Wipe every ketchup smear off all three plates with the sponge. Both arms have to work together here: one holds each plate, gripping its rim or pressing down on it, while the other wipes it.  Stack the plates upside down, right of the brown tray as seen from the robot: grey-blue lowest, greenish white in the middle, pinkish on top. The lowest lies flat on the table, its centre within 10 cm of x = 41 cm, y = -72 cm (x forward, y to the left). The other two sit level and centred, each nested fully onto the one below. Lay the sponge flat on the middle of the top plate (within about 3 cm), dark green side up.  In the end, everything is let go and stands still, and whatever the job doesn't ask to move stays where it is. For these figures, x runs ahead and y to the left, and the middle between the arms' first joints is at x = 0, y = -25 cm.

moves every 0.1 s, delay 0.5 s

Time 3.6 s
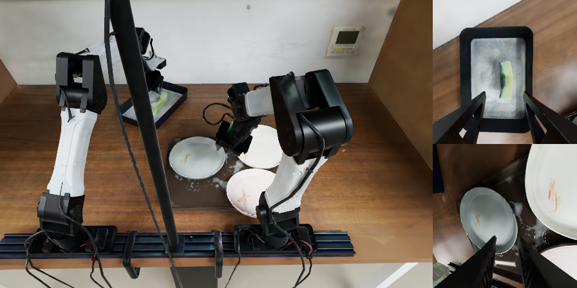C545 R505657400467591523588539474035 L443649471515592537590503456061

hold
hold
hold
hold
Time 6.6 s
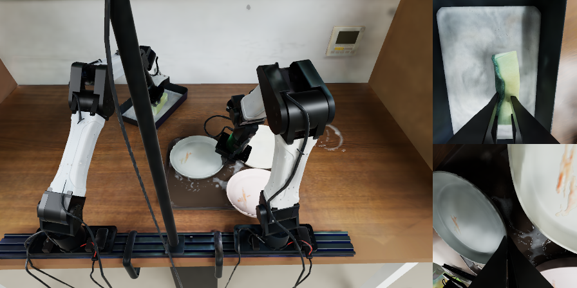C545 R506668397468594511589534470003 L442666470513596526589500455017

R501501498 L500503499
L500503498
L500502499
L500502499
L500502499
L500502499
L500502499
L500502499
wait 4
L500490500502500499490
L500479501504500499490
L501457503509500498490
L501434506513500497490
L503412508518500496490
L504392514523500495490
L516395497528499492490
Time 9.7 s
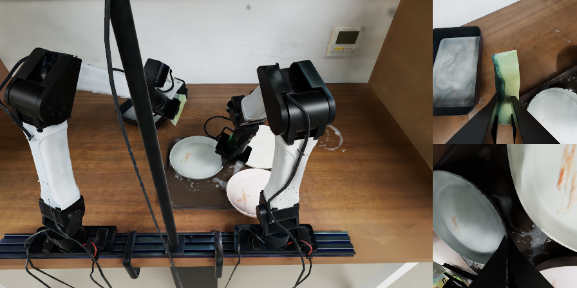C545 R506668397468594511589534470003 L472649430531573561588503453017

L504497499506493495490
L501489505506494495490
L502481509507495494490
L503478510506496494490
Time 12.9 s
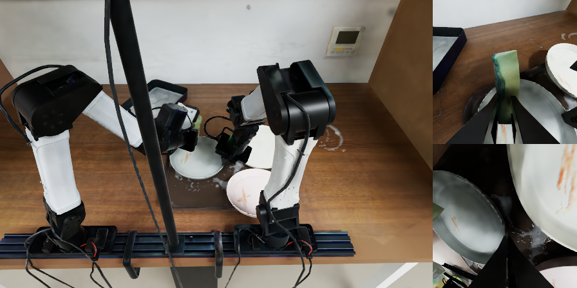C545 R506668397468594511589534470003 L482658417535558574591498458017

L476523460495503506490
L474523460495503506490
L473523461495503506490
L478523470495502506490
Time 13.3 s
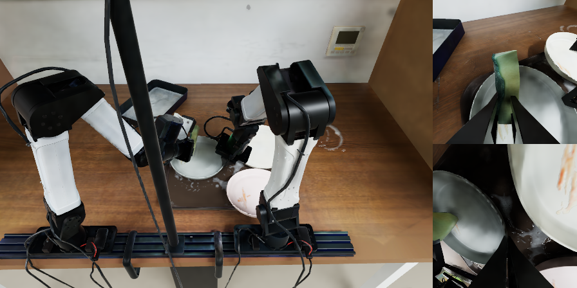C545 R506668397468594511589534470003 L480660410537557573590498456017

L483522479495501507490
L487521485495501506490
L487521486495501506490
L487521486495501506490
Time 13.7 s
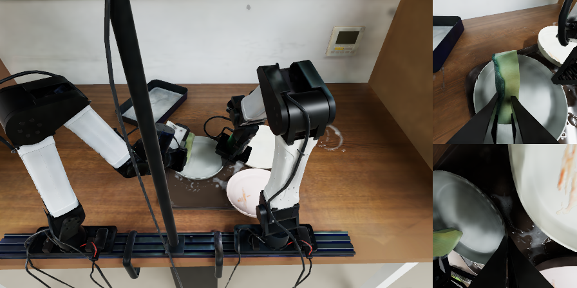C545 R506668397468594511589534471003 L475660401540557572588497453017

L488521486495501506490
L489520487495501506490
L490519488496501506490
L491518490496501506490
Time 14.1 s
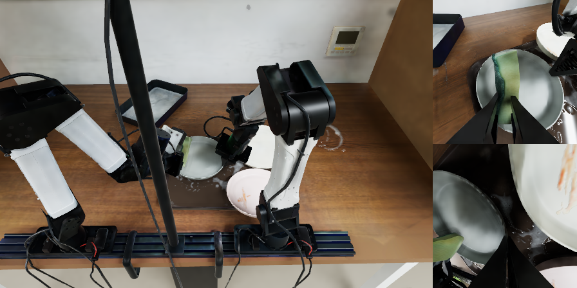C545 R506668397468594511589534471003 L474660399540557572588498453017

L493515492496501505490
L493515492496501505490
L494515493496501505490
L494514493496501505490
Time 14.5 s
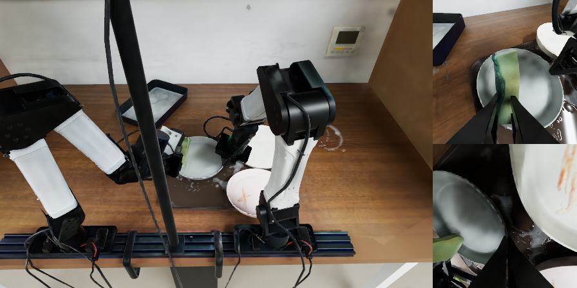C545 R506668397468594511590533471003 L474661398540557572588498453017

L494514493496501504490
L494514493496501504490
L494514493496501505490
L494514493496501505490
L494514493496501504490
L494514493496501504490
L494514493496501504490
L498500499496501504490
L501486505496500505490
L506477515497499504490
L514467527
L522468544503497496490
L527471559506496494490
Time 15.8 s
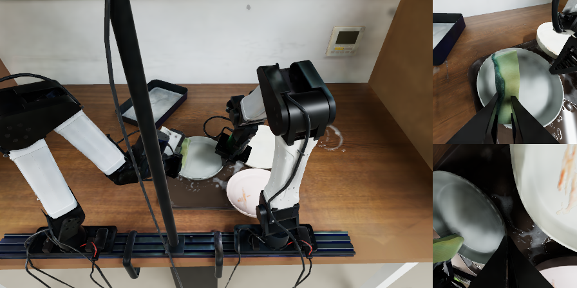C545 R506668397469594511590533471003 L473661397538560571588499453017

L531480563507496493490
L529488559506497494490
L520497539506498494490
L510508520505499495490
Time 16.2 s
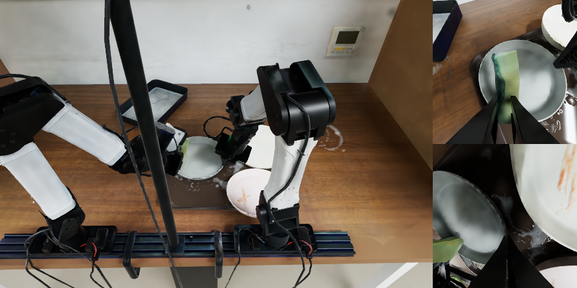C545 R506668397469594511590533471003 L473660402531568566589503455017

L501511505504500497490
L495515496
L490517489499501501490
L486519484498501503490
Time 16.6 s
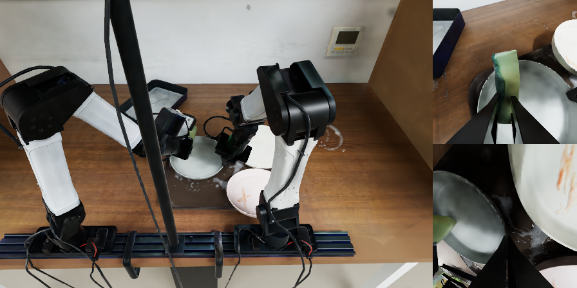C545 R506668397469594511589533470003 L479661414531565569591501459017

L483517478497502504490
L482515473497502504490
L481515469496503505490
L482515468496503505490
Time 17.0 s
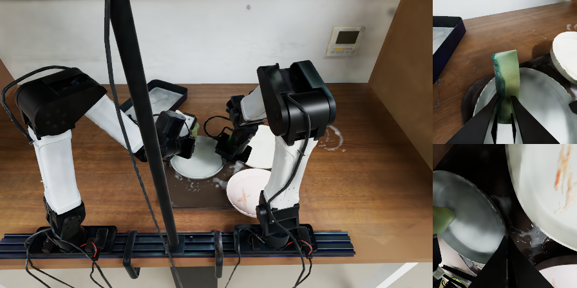C545 R506668397469594511589533469003 L480661415535558574591498459017

L483515468496503505490
L483515467496503504490
L484515468496504504490
R500501500498503500498 L483514467496504504490
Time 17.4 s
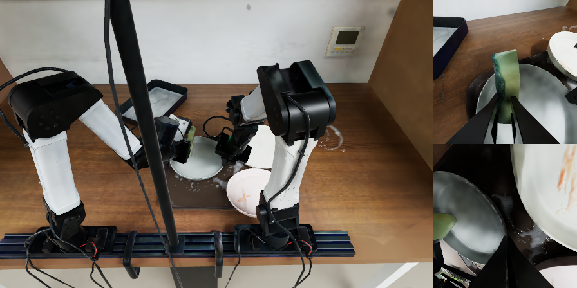C545 R506668396469594511590533472003 L476661409536557574591498458017

R500501500498503500498 L488514476496503504490
R500501501498503500498 L492514484496502504490
R500501501498503500498 L498494498496501504490
R500501501499503500498 L502474505495501503490
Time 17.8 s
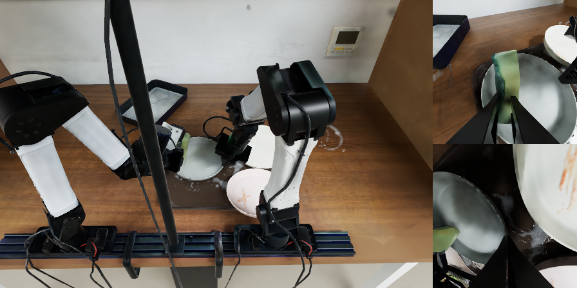C545 R506668396468594511590533473003 L472661401537557574590499456017

R500501501499503500498 L504456513497500502490
R501501501498503500498 L510439523501499497490
R502501502498504500498 L492433529505497494490
R502501502499503500498 L474432532508496492490
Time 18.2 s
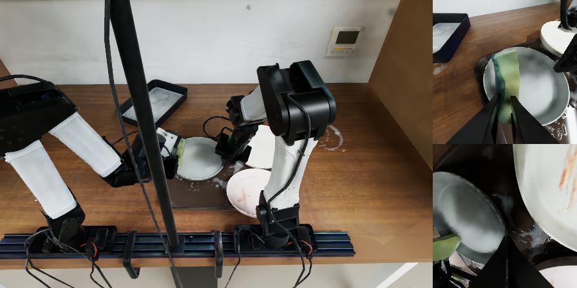C545 R506668396468594511590533473003 L470661397536558573589500455017

R501501502 L458440528509497492490
R501501502 L453448523508500492490
R501501502 L455458517508502494490
R501501502 L459467512507504495490
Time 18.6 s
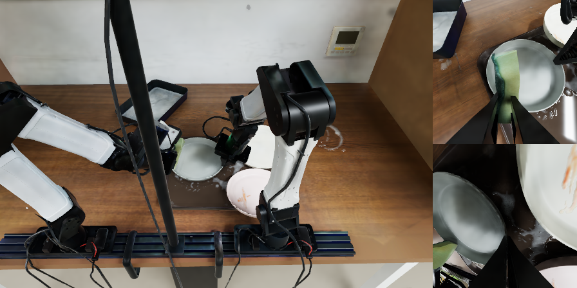C545 R506668396468594510590534472003 L464654396528571564590503457017

R501501502 L474473509506507496490
R501501502 L485474509507507496490
R501501502 L499475509508508497490
R501501502 L504475509509506497490
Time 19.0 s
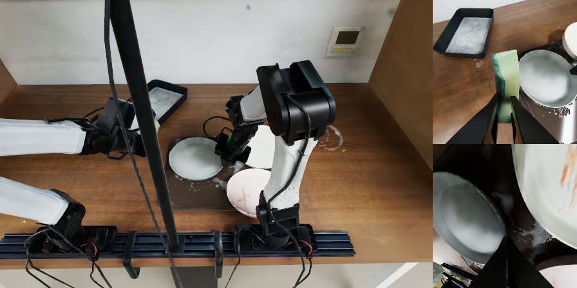C545 R506668396468594510590534471003 L445645401524569568594501466017

R501501502 L505476509508505497490
R501501502 L504476510508503497490
R501501502 L503476510508502497490
R501501502 L503476511508502497490
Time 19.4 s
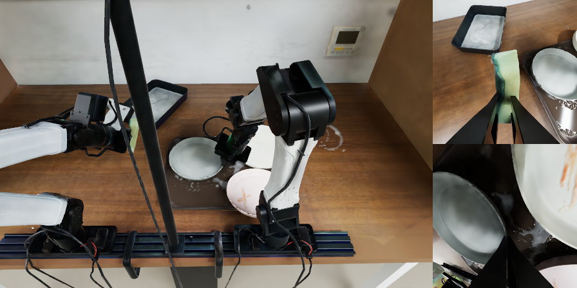C545 R506668396468594510589533470003 L436644401525571566594500465017

R501501502 L503478511508501498490
R501501502 L503481510506501498490
R501500502 L502483509505500498490
R501500502 L501487506504500499490
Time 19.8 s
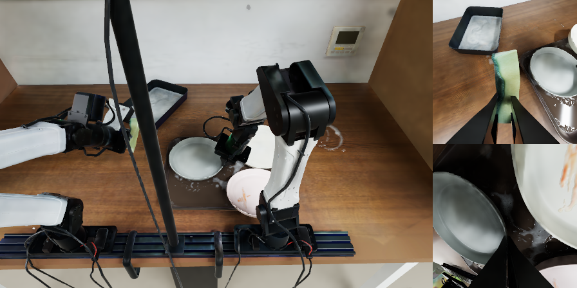C545 R506668396468594510589533470003 L436644401528570566592499462017

R501501502 L501494503
R501500502 L500498502
R501500502
R501500502
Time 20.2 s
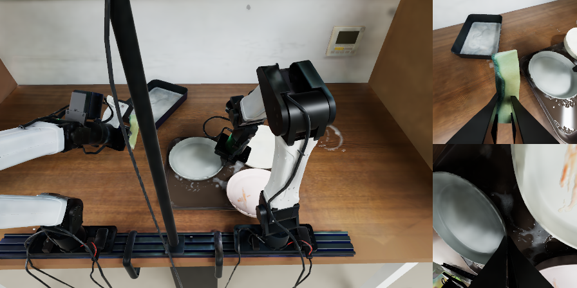C545 R506668396468594510589533470003 L437640402530567568592499461017

R501500502
R501500502
R501500502
R501491507504500501498
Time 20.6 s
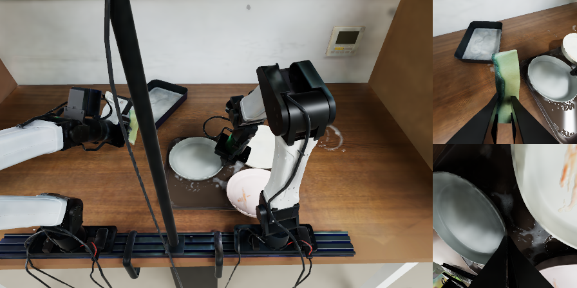C545 R506668396468594510589533470003 L437638403530565570592500461017

R500481512509500502498
R503460527521497502498
R504439540532494503498
R507423554543488502498
R509419559547484500498
R519424556546481492498
R525429552544479485498
R532433547542479477498
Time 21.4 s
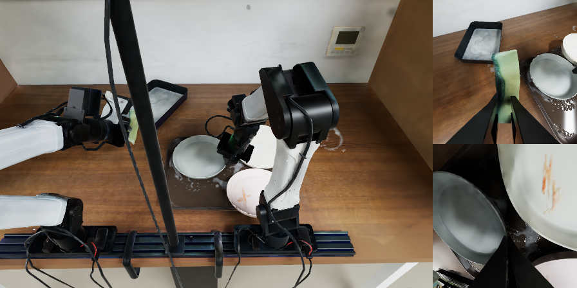C545 R510664400474594521591531472003 L437638403530565570592500461017

R536434544541480471498
R540437538537482465498
R544440533534484461498
R547446528529487458498
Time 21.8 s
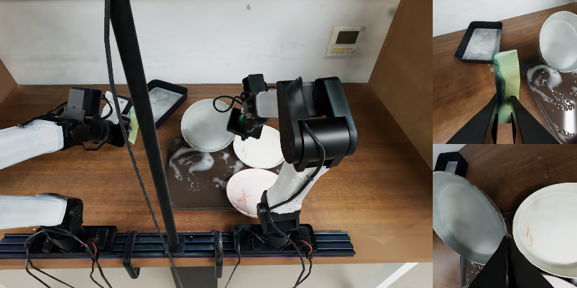C545 R521644421479575563596528498003 L437638403530565570592500461017

R550451524525490455498
R551460518519493453498
R553464514515495451498
R553467509512497449498
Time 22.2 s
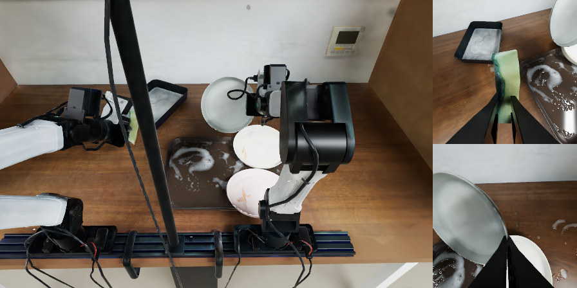C545 R537631433494555583600497509003 L437638403530565570592500461017

R554470505509500448498
R553476499504502448498
R553480495501505449498
R552486489498507449498
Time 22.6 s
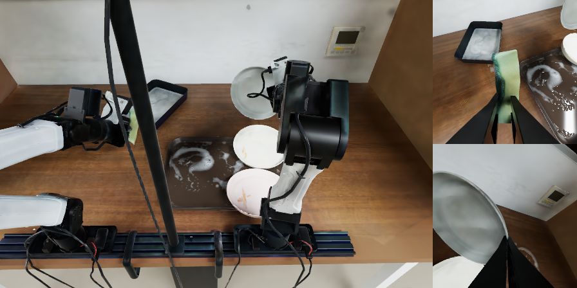C545 R562620441519529594584446499003 L437638403530565570592500461017

R551492485495509450498
R541505482492509455498
R531514482491508460498
R513514489492503472498
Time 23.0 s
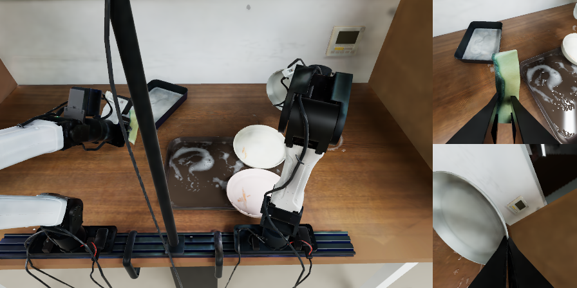C545 R582617440538511592553416488003 L437638403530565570592500461017

R501510497494499481498
R493494504498495487498
R491484507501493490498
R491480508503492492498
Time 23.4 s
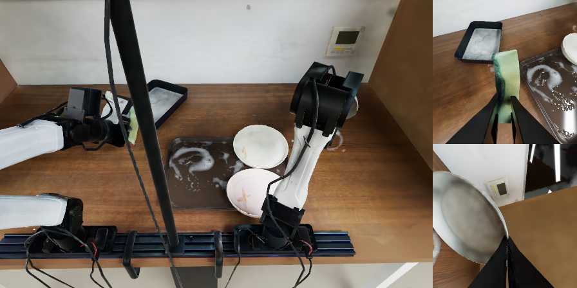C545 R602622432556494583509401486003 L437638403530565570592500461017

R491479508504492493498
R491479509504492494498
R491480509503492494498
R491482509503492495498
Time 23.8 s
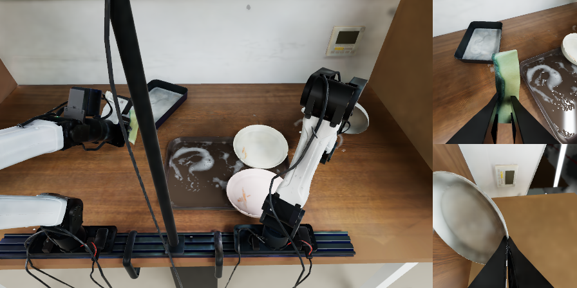C545 R604629429559495580498400495003 L437638403530565570592500461017

R492482508503493495498
R494483507503494496498
R496485505503496497498
R499485503504498498498
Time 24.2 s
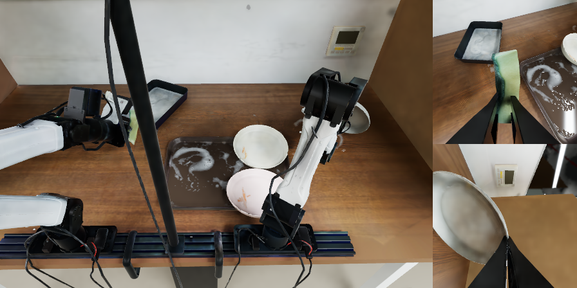C545 R604629429559494580497400495003 L437638403530565570592500461017

R500488502503499499498
R501494501
R501498500
hold
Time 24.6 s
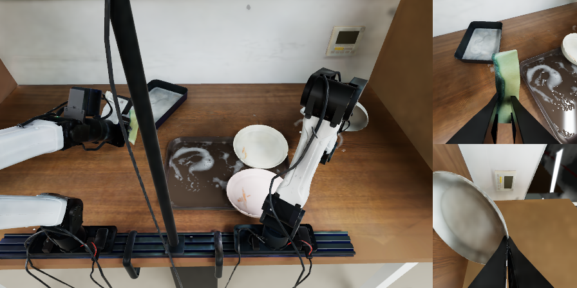C545 R602627431554492584495400494003 L437638403530565570592500461017

R501502500
R501502500
R501502500
hold
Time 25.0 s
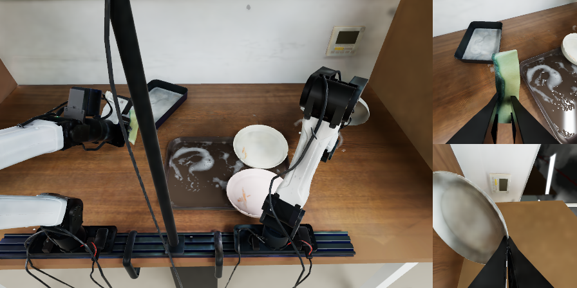C545 R602624431553489584493401491003 L437638403530565570592500461017

hold
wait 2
R500505500498501501498
R500510500497501502498
R500515499495501503498
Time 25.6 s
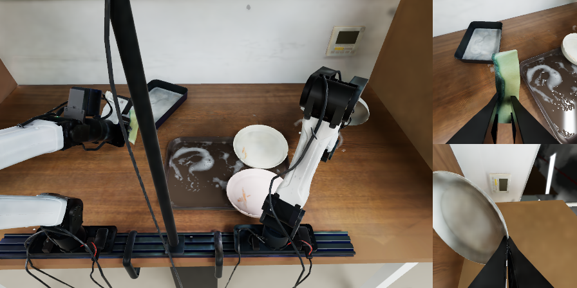C545 R602624432553489584493401491003 L437638403530565570592500461017

R501519499494501504498
R499516497493501504514
R496510494494501504507
R492505487494501504515
R488505482493501505510
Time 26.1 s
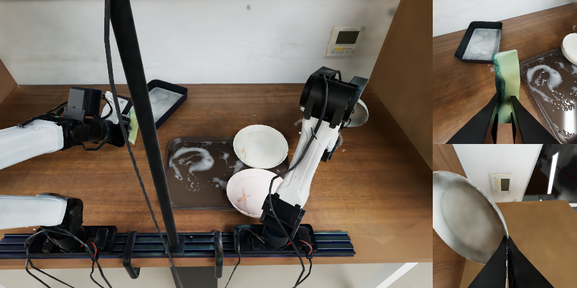C545 R602627432553493584496400495003 L437638403530565570592500461017

R483516474490501506518
R480524470488501508512
R479534468486501509511
R480537469486501509506
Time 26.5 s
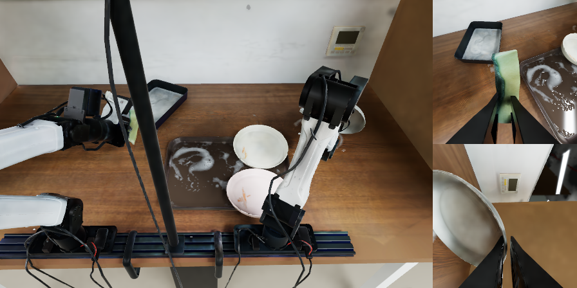C545 R602629431553500585500400500014 L437638403530565570592500461017

R482543471485501509500
R483546473485501509500
R485548475485501509500
R486549476484501510500
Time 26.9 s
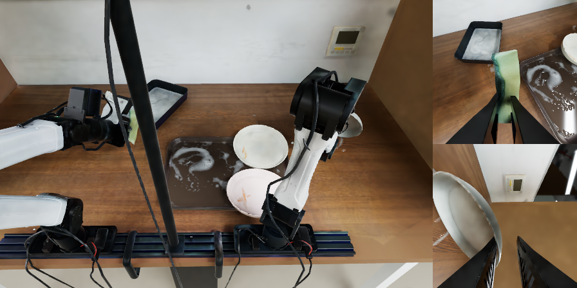C545 R596631424553512584507401510035 L437638403530565570592500461017

R487549478484501509500
R488548480485501508500
R489548482486501508500
R489555481484501509500
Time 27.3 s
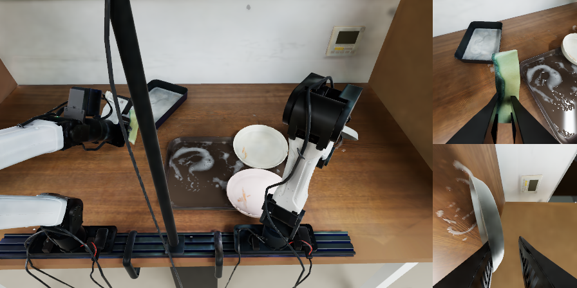C545 R592642417551528581515404524038 L437638403530565570592500461017

R488553480483501510500
R487547479483501509500
R486535477487500507500
R484527475491500505500
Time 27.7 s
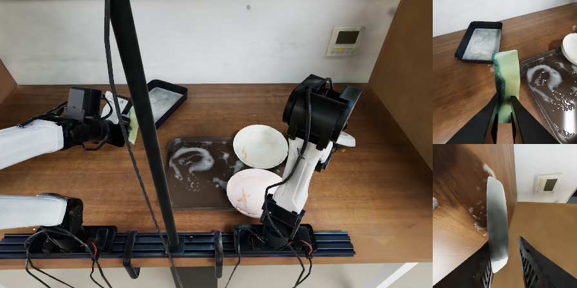C545 R590651413549540577522409534038 L437638403530565570592500461017

R478518467488500506500
R474508461485500508500
R481478471487500507500
R488460482489500506500
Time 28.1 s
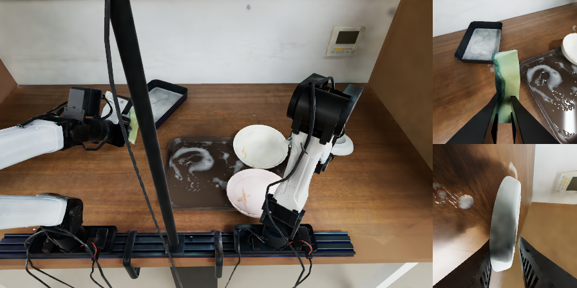C545 R588661410545553571529415545038 L437638403530565570592500461017

R497442508494500507500
R502430530499500509500
R492440546497502519500
R479453554494503528500
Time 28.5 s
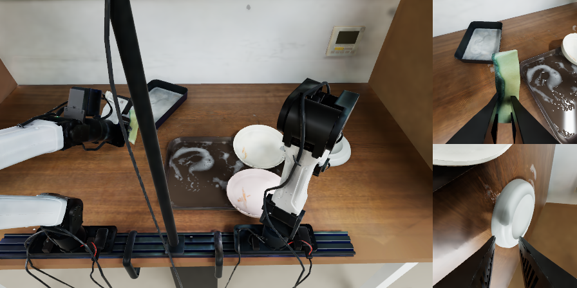C545 R580663398538570561538428558038 L437638403530565570592500461017

R466479561488506536500
R459495562484509540500
R454520558479512539500
R452538553475514537500
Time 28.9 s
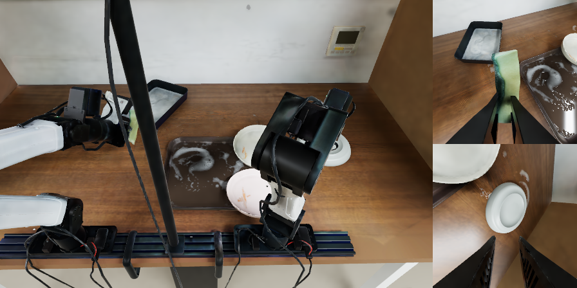C545 R579638405528580552549441564038 L437638403530565570592500461017

R458554536474513530500
R466561524475511523500
R476551509481508515500
R483540503487504510500
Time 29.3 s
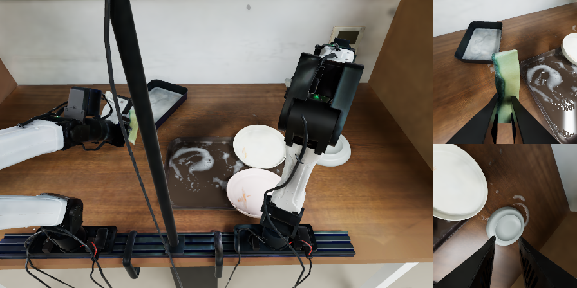C545 R570632422502594535568473568038 L437638403530565570592500461017

R487524499492501506500
R489516499495500505500
R490514499496499504500
R489515498496498504500
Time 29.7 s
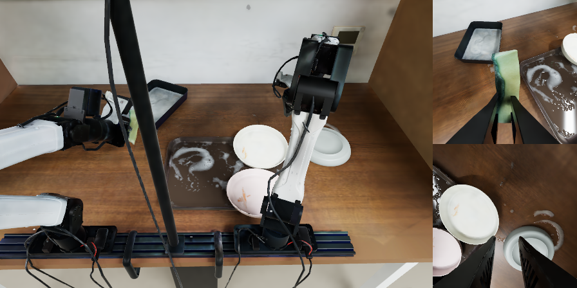C545 R561647432481598511579508561038 L437638403530565570592500461017

R490515498496498503500
R490515498496498503500
R491513498496498503500
R494509497497499502500
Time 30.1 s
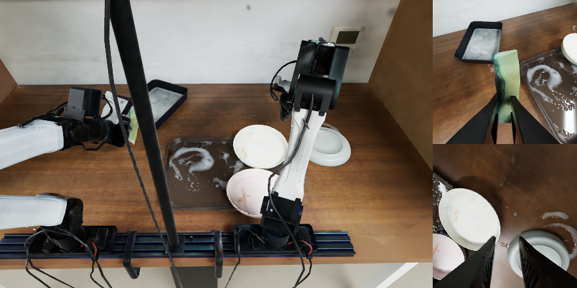C545 R560650432479597509581512558038 L437638403530565570592500461017

R497504498
R499501498
R499501498
R499501498
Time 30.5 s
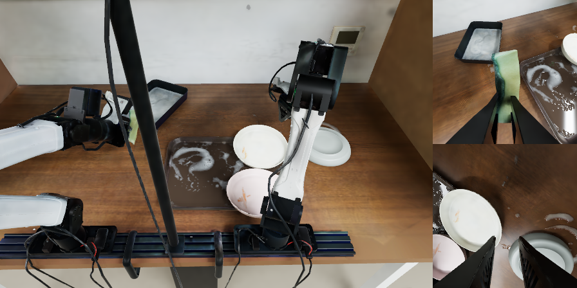C545 R558652432477597507580515559038 L437638403530565570592500461017

R499501498
R500501498
R500501498
R500501498
R500501499
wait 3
R500507497498500501500
R500512496497500501500
R499521493495500502500
R500527492493500502500
R500528492493500502500
R501526493493500502500
R502520495495500501500
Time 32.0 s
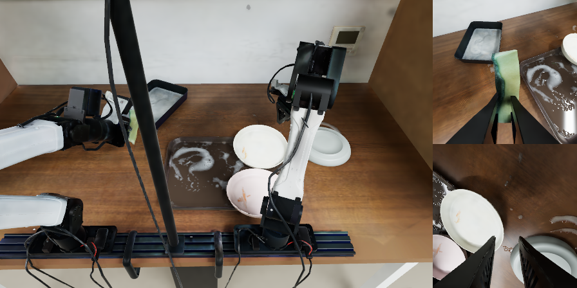C545 R557654431476597505579517559038 L437638403530565570592500461017

R503514498
R504507500
R504504500
R503503501500499499462
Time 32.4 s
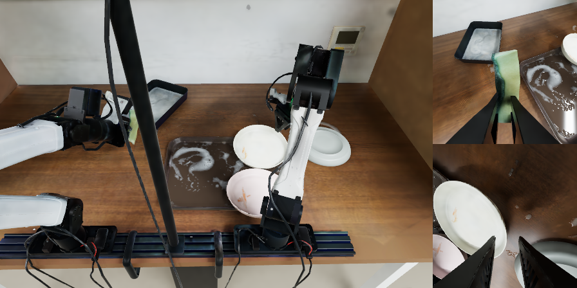C545 R556662428473596496579525557038 L437638403530565570592500461017

R503503501500499499462
R504503502501500499487
R504502502
R503502502
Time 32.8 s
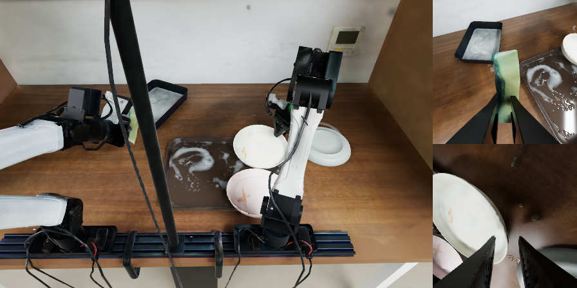C545 R556665427472596493578527556038 L437638403530565570592500461017

R502502501
R502502501
R502502501
R501495502502501499498
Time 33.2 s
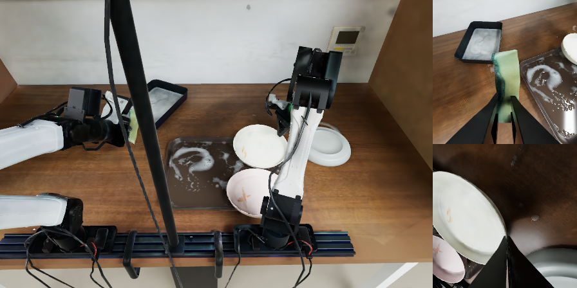C545 R556665427472596493578527556003 L437638403530565570592500461017

R501488504503502498498
R489476504506507497498
R477464504509513496498
R462460498509520497498
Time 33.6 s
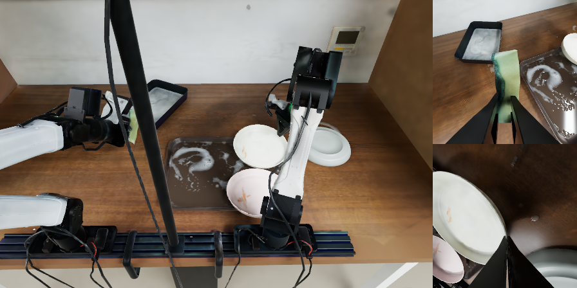C545 R556665427472596493578527557003 L437638403530565570592500461017

R450459491507523500498
R446467483504527504498
R447476478502529506498
R448486473499530509498 L509501502500501500490
R449490470497530510498 L519502505500502500490
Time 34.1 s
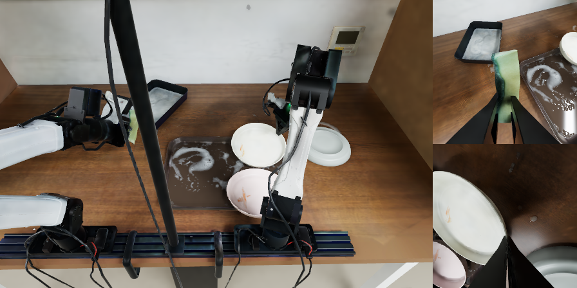C545 R552662428476597502583520552003 L437638403530565570592500461017

R453495468496529511498 L539504512500505499490
R456499466495529511498 L554504518501506499490
R461503464493527511498 L563505521501506499490
R465507464491525511498 L564506521501504499490
